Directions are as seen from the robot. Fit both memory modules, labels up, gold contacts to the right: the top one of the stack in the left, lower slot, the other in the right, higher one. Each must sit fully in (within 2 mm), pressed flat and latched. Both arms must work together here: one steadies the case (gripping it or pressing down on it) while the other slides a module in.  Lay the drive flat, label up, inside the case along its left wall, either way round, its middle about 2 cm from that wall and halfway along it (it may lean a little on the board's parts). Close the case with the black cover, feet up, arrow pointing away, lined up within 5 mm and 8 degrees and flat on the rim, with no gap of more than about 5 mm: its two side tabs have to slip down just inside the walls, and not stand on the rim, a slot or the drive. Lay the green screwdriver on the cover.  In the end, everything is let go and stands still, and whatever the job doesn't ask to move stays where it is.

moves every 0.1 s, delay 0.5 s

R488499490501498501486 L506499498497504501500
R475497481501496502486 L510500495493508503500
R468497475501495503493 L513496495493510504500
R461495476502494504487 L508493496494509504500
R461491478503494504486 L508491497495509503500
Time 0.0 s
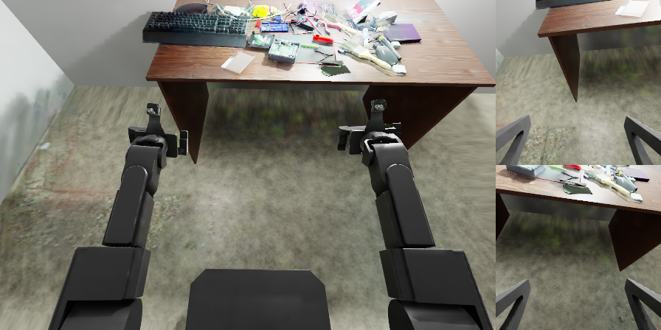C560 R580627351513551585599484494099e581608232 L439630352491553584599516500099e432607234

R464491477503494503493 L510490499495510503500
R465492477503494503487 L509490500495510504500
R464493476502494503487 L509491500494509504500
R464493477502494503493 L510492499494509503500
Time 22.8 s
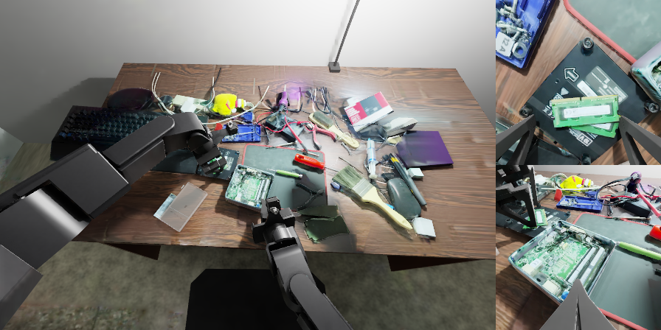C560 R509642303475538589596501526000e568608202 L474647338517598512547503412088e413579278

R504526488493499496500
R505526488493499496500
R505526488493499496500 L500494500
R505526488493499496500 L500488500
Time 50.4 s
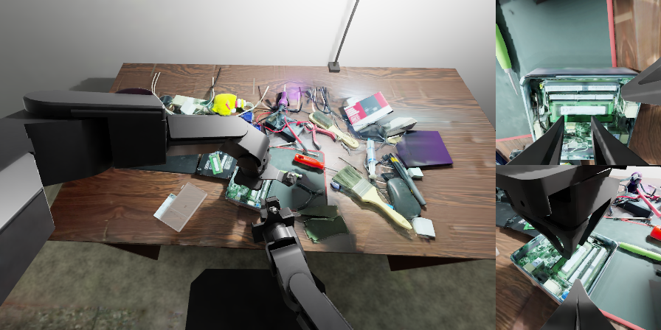C560 R508642303475538589596501527000e568608202 L503645315501600500464501407027e437558304

R504526487493499497500 L505507496
R504526487493500497500 L506505497
R504526487493499497500 L506504497
R504526487493499497500 L505504496
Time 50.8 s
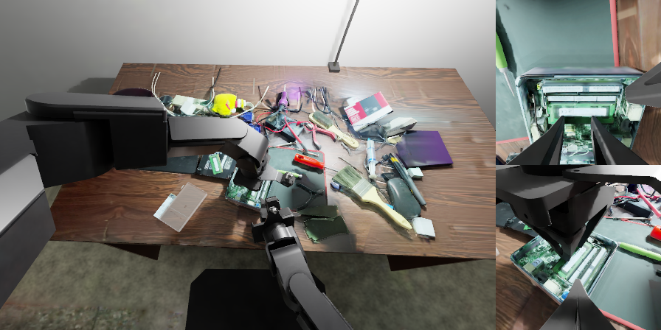C560 R508642303475538589596501527000e568608202 L503646316501600500464501407027e437558304

R504526487493499497500 L505504496
R504526487493499497500 L505504497
R504526487493499497500 L505504496
R505526487493499497500 L505504497
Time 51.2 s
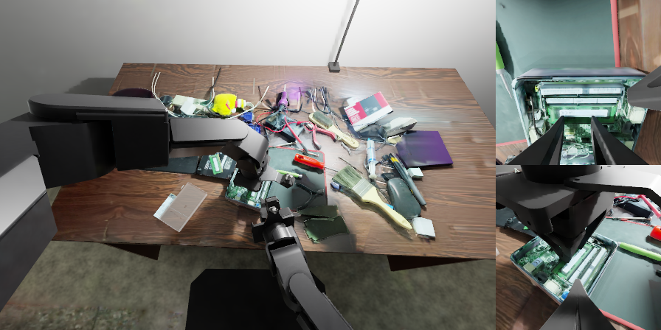C560 R509642303475538589596501527000e568608202 L503647316501600500464500407028e438559304

R505526487493499497500 L505504496
R504526487493499497500 L506502497
R504526487493499497500 L507500498
R505526487493499497500 L509499498499500500506
R504526487493499497500 L511498499499500500506
R504526487493499497500 L512496500500500499511
R504526487493499497500 L513495500500501498509
R504526487493499497500 L512492501500501498512
R505526487493499496500 L512490502500501498508
R504526487493499497500 L509485503500501499506
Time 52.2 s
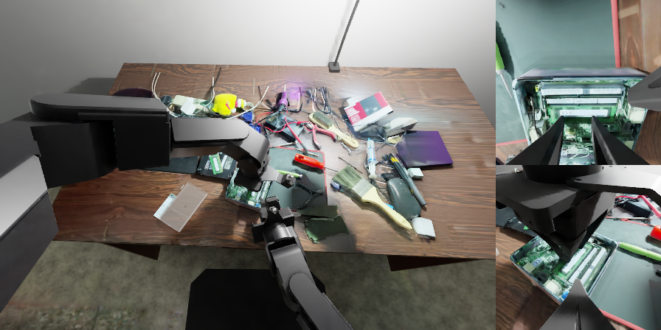C560 R509642303475538589596501527000e568608202 L503647316499600500464500407030e438559304

R504526487493499497500 L506480505
R505526487493499497500 L502472510502498497505
R504526487493499497500 L498467511502495495500
R504526487493499496500 L482476516501490493510
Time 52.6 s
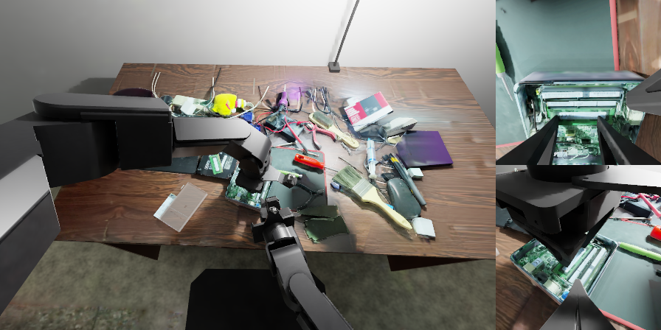C560 R509642303475538589596501527000e568608202 L504647315500600499464499407042e439559305

R505526487493499496500 L468486522501486492509
R505526487494499496500 L472492518501488494505
R505526487494500496500 L475493515501488493510
R505526487493500496500 L477493515500487491509
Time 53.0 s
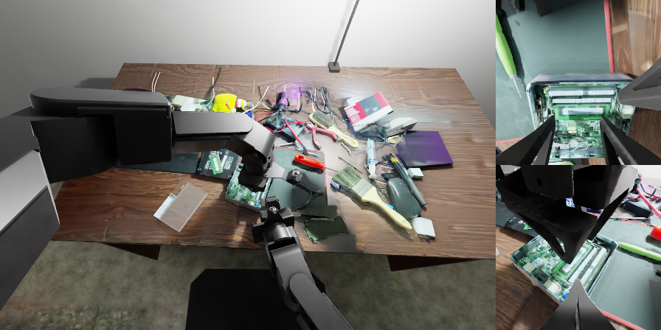C560 R509642303475538589596501527000e568608202 L506641315501600498465499406048e437557305

R504526487493499497500 L480495510499490494505
R504526487493499497500 L473498512499488495509e474504484
R505526487493500497500 L475497515500486491509e472505481
R505526487493499497500 L477499512500488494506
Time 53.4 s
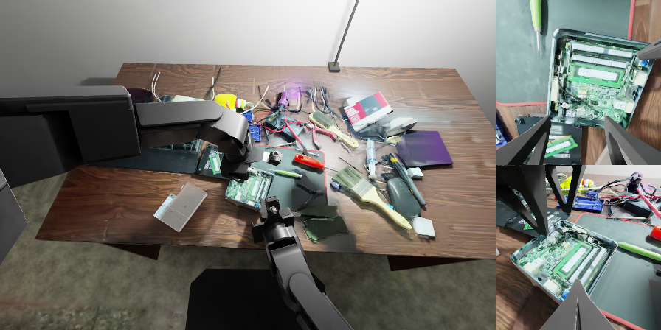C560 R507641304475538589596501527000e566607203 L493636323512599500483502402060e422552302

R504526487493499497500 L469499515500487497510
R505526487493500497500 L477496516500487493509
R505526487493500497500 L477497514500489494505
R504526487493499497500 L474502512500490497506
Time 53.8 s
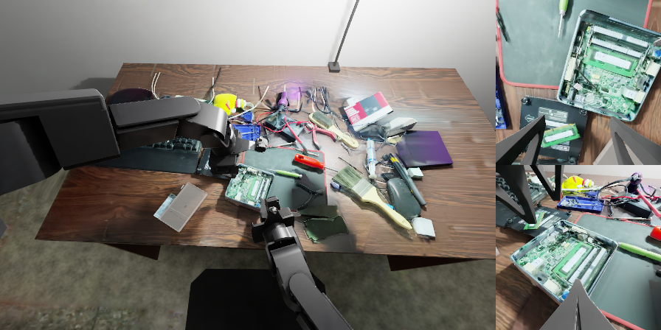C560 R508642303475538589596501527000e568608202 L489636326521598501495502400070e417554298

R504526487493499497500 L481503510500491496506
R504526487493499497500 L485503509499492496500
R505526487493499497500 L486502507499494498500
R505526487493500497500 L491503506500496500500
